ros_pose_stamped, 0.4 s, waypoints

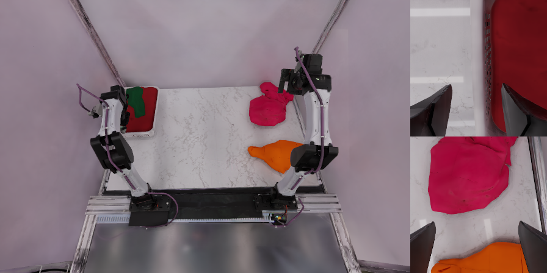R 441 -364 323, 72 -10 -68, -14 -99 0, 85. L 350 453 173, 1 51 -86, 100 0 1, 50. Camera -166 11 972, 49 2 -87, 0 -100 -3
right_pose: {position: {x: 0.4405, y: -0.3636, z: 0.3231}, orientation: {x: 0.916, y: -0.064, z: 0.396, w: 0.029}}
right_gripper: {position: 0.0855}
left_pose: {position: {x: 0.3502, y: 0.4528, z: 0.1727}, orientation: {x: -0.681, y: -0.683, z: -0.190, w: 0.181}}
left_gripper: {position: 0.0505}

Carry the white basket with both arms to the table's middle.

right_pose: {position: {x: 0.4405, y: -0.3636, z: 0.3233}, orientation: {x: 0.915, y: -0.063, z: 0.396, w: 0.029}}
right_gripper: {position: 0.0864}
left_pose: {position: {x: 0.3527, y: 0.4545, z: 0.0802}, orientation: {x: -0.678, y: -0.685, z: -0.183, w: 0.193}}
left_gripper: {position: 0.0497}
